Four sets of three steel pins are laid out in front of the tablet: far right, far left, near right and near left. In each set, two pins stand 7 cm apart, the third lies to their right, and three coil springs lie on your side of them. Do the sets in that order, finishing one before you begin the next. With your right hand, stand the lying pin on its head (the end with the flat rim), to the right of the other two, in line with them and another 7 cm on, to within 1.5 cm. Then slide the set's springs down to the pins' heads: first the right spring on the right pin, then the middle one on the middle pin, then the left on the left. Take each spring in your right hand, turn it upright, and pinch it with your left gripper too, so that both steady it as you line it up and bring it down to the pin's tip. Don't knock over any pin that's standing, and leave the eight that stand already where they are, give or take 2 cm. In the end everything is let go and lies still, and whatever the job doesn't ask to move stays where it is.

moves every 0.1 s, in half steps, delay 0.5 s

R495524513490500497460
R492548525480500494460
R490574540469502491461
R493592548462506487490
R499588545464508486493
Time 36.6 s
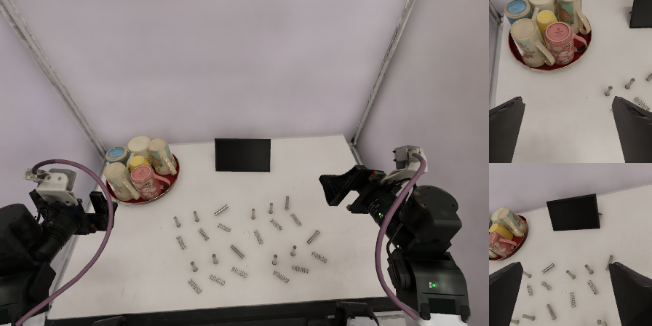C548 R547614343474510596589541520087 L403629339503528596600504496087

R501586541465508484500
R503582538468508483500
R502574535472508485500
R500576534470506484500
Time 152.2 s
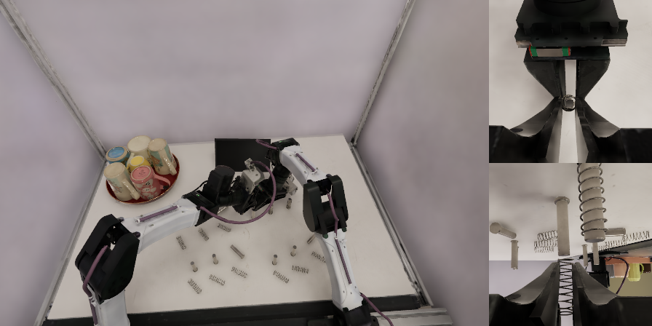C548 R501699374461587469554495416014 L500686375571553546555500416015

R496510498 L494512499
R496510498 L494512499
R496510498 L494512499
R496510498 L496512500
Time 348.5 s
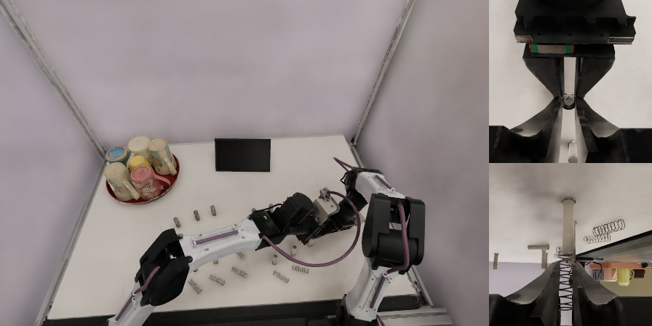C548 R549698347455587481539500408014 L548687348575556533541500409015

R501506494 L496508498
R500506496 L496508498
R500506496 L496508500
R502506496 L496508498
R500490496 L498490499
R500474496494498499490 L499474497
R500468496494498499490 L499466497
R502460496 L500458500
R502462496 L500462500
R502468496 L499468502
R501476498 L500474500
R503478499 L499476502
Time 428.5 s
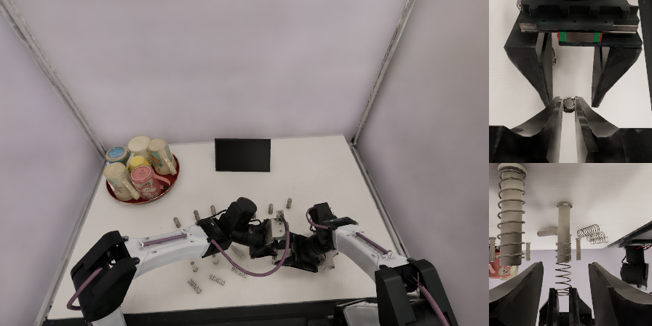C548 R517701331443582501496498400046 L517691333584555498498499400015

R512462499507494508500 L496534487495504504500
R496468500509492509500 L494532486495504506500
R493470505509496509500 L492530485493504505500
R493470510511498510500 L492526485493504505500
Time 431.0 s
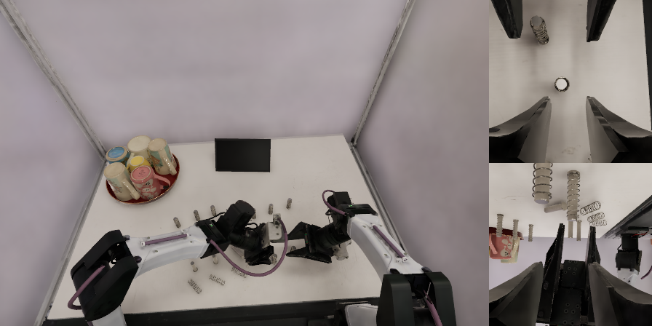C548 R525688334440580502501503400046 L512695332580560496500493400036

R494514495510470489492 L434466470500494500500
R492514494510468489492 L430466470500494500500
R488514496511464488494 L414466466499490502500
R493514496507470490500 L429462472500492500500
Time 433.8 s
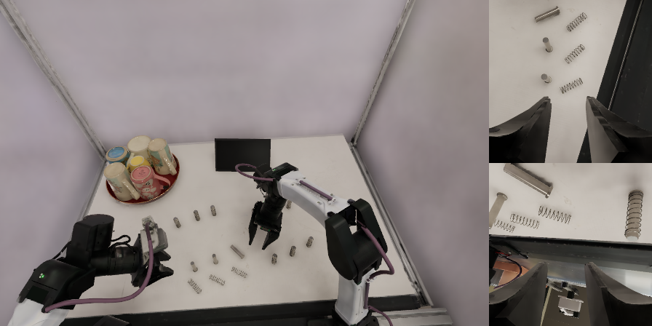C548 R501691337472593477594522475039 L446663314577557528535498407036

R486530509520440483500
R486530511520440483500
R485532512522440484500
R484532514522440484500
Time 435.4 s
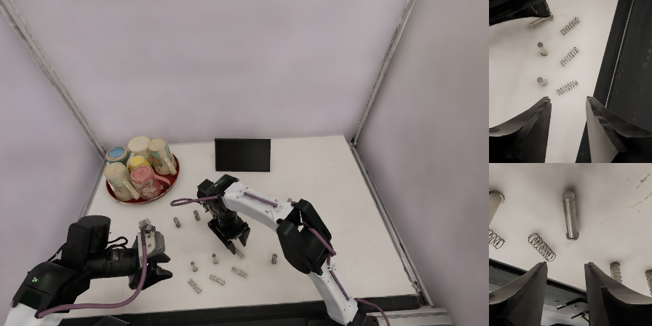C548 R486701339500600491578505563039 L447660312579555526532499405036

R502516513509494496500
R501516512507494495500
R501516512507496495500
R502514510506496497500
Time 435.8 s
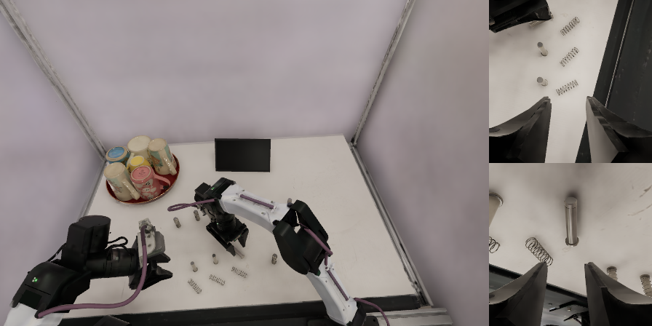C548 R485703339503600493574503567039 L447660312579555526532499405036

R501512507
R503506504
R504504500
R505502496
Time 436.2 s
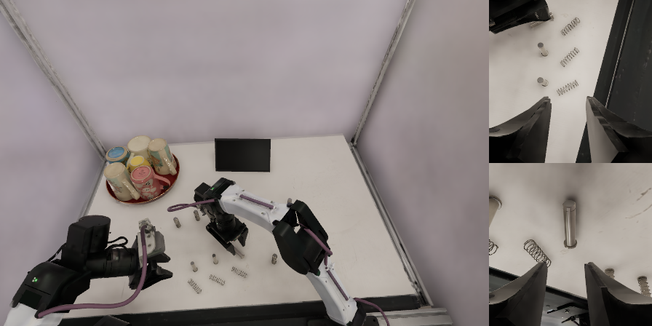C548 R485703340503600494573502568039 L447660312579555526532499405036

R502500496
hold
hold
hold
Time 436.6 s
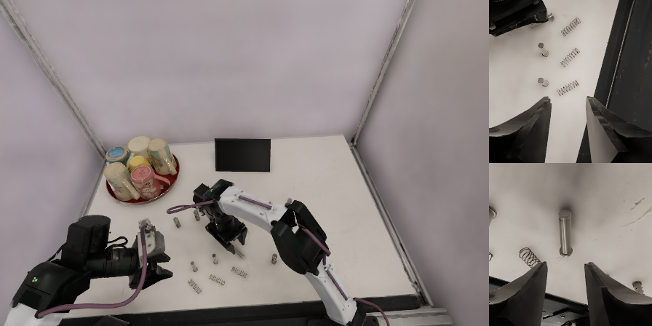C548 R485705341504600497572499570039 L447660312579555527532499405036

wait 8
R499522497
R499546497
R497558496
R492554503
R487540507
R486528509
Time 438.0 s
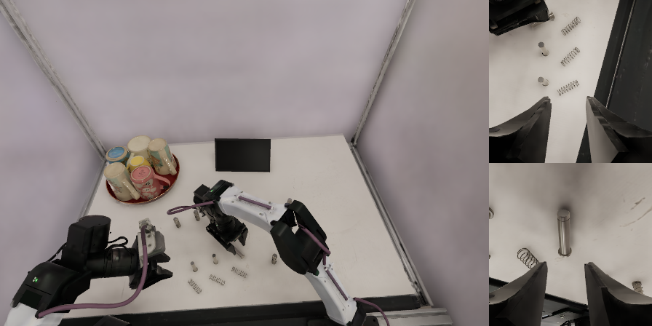C548 R485705341505600497572499570039 L447661312579555527532499405036

R490518506501500503493
R491514504499500502493
R494512503500500500494
R495512502
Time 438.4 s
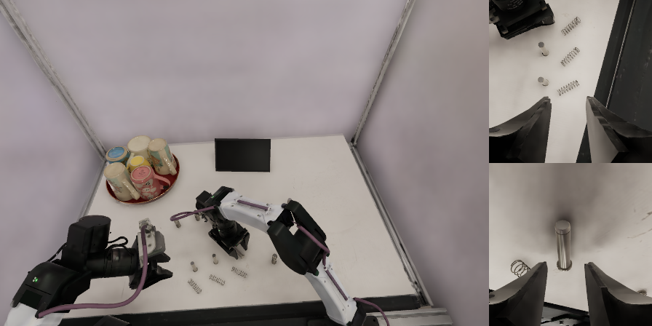C548 R487711339506600496571499570039 L447661312579555527532499405036

R495510502
R495504502
R496500503
R496500503
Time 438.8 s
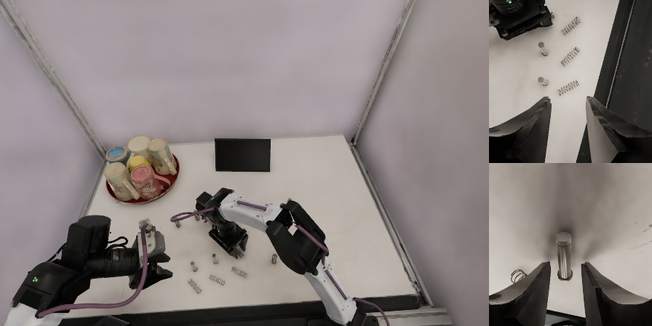C548 R486713340505600497571499570032 L447661312579555527532499405036

R496500503501500503493
R496498503501500503493
R496498503501500503491
R498498504500500500495
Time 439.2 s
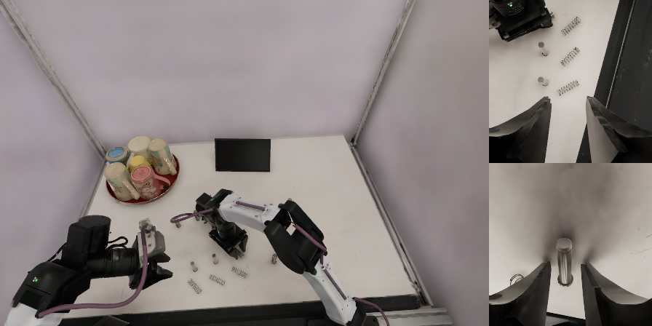C548 R486715340505600496571499570032 L447661312579555527532499405036

R498498504500500500476
R499498502500500500479
R499498502500500500487
R499498502500500500491
R499498502500500500491
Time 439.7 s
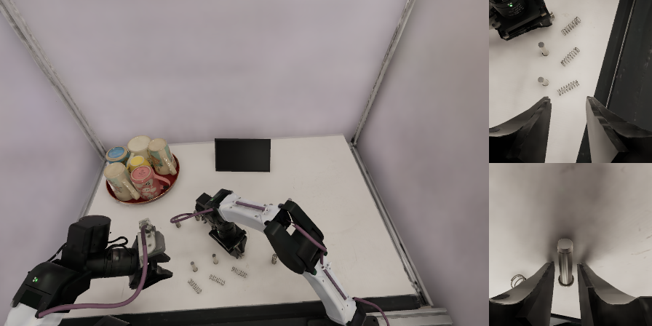C548 R486715340505600496571499570023 L447661312579555527532499405036

R500498500500500500491
R507478499
R514456498
R540454496
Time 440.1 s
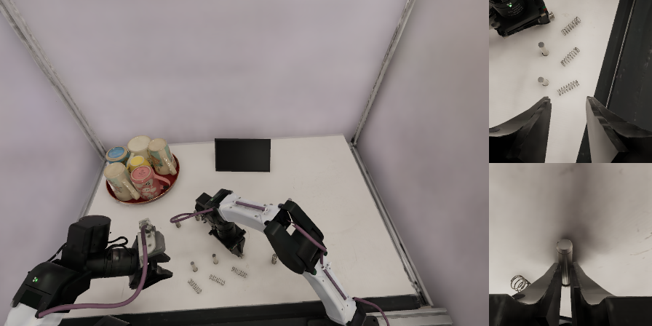C548 R486714340505600497571499570010 L447661312579555527532499405036

R562454494
R569474493
R561494496
R533502501
R515506501504498505491
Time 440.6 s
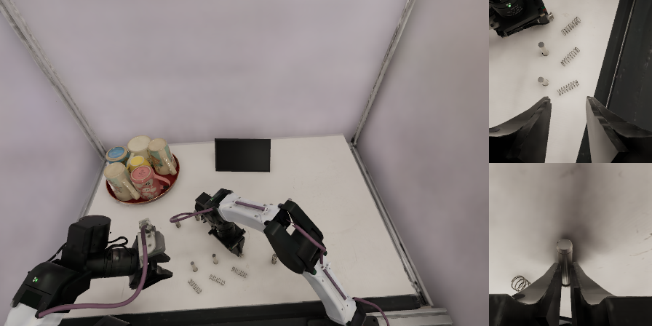C548 R485714341505600497571499570010 L447661312579555527532499405036

R507498504504498505491
R507498504504500505491
R507498504
R507498504
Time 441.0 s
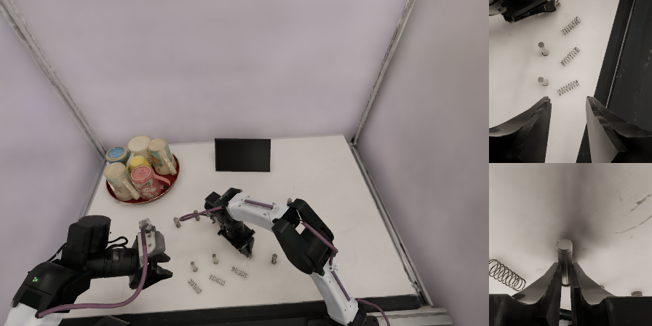C548 R494714339507600495572498570010 L447661312579555527532499405036

R507496504503500504514
R507496504503500504510
R507494504503500504511
R509494505
R509492505504500502518
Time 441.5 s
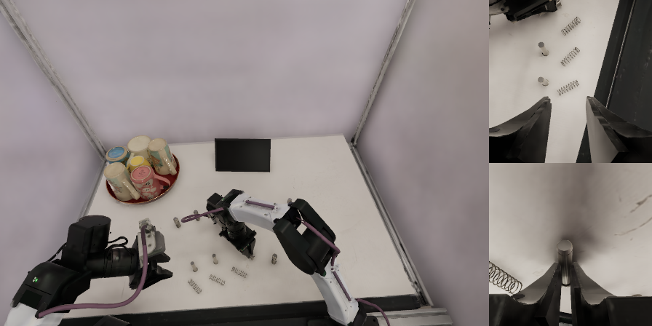C548 R494715339507600495572499570010 L447661312579555527532499405036

R509488505504500502518
R511472506505500503513
R513454505
R509432509504498500500
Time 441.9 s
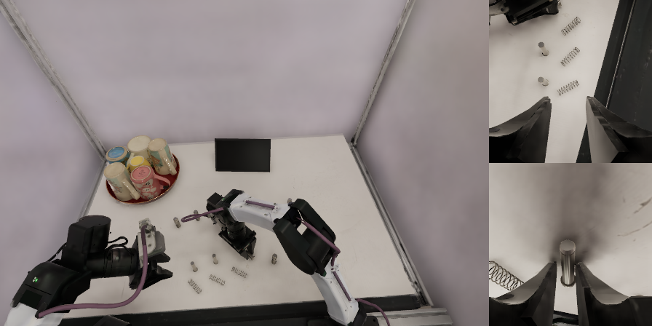C548 R494714339506600494572500570020 L447661312579555527532499405036

R504408513
R496418521503498499500
R502444517
R513474509496500491500
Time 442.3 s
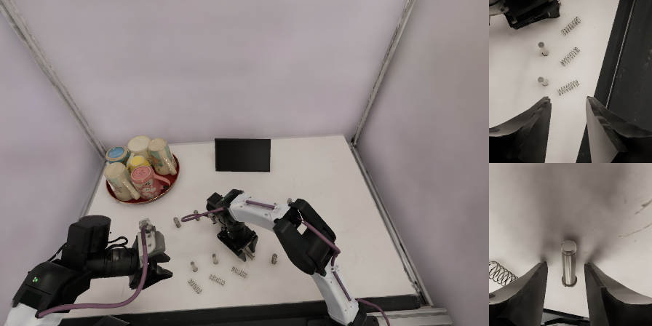C548 R493714339505600494572500570038 L447661312579555527532499405036

R519496503493500487500
R518504505493500487500
R514502507495500488500
R511496510496500491500
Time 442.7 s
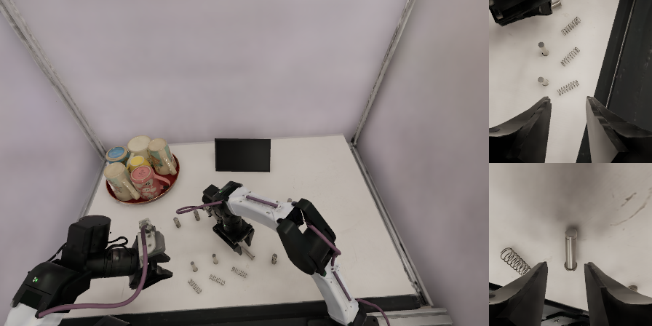C548 R489706342501600497571501570038 L447661312579555527532499405036

R511492508497500492500
R519494503497500492500
R523492499497500492500
R523492499498500495500
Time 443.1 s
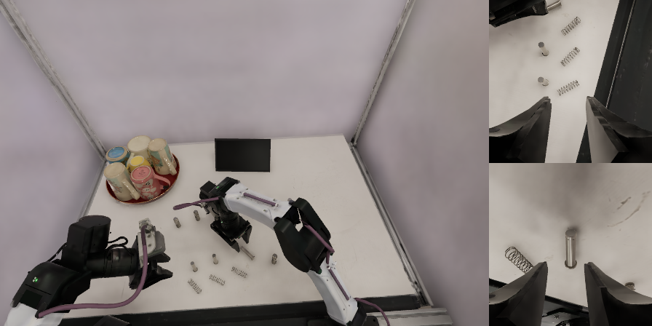C548 R488705343503600496571501570038 L447661312579555527532499405036

R522492500498500495500
R522492500498500495500
R521492499
R516492499
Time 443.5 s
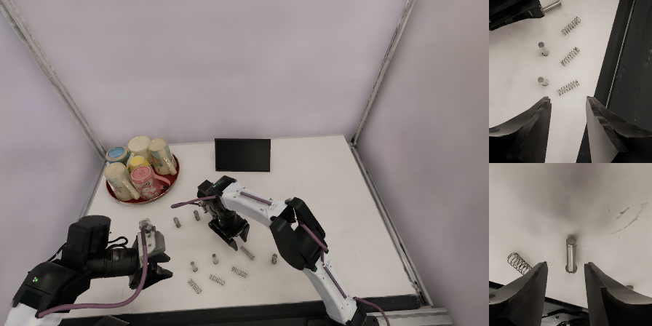C548 R487706345504600495571501570038 L447661312579555527532499405036

R508494497
R504494497
R501496498
R500496500
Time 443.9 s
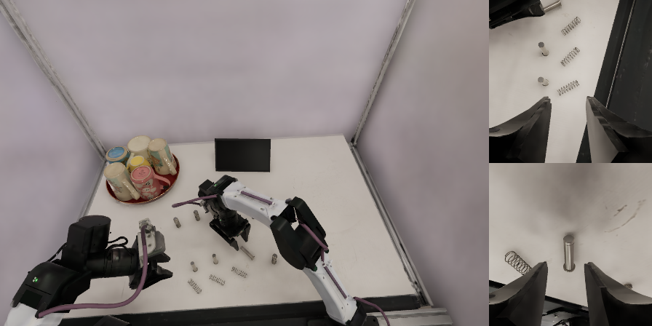C548 R488706345504600494572501570038 L447661312579555527532499405036

R498496499
R498496499
R498496499
R498496499
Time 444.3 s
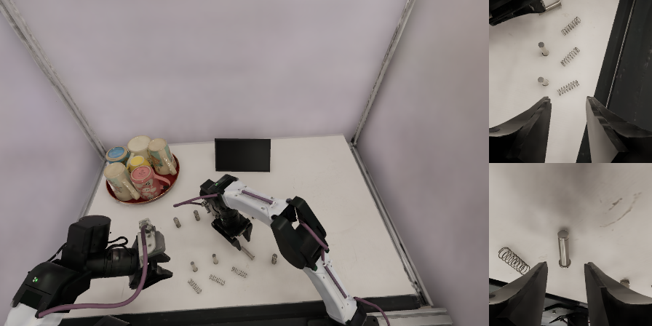C548 R490706345507600493572500570038 L447661312579555527532499405036

R498496499
R498496499
R497496501
R497496501
R497496501
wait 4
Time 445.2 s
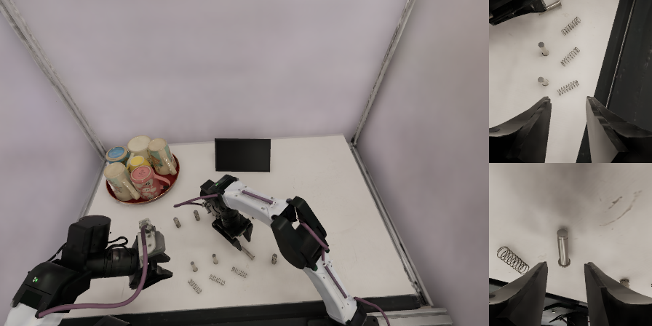C548 R490706344507600493572500570038 L447661312579555527532499405036

R496524500
R491548500
R491560500
R489562503
R487552507
R487544507
R488536505500500500494
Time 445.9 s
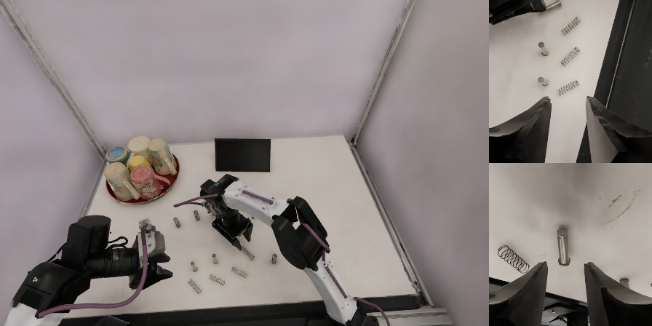C548 R490706344507600493572500570038 L447661312579555527532499405036

R492534503499500497494
R494534499497500496495
R496534498
R496534500
